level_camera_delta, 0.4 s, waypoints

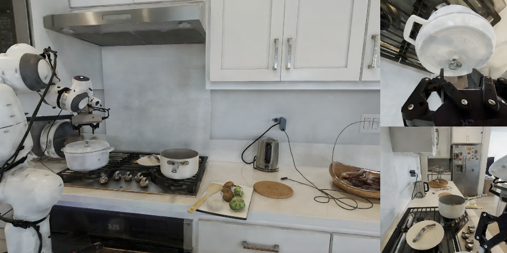R -571 247 1259, -21 85 48, -91 1 -42, 62. Camera 489, 0 16 99, 100 0 0

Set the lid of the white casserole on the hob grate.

R482551536499501500500
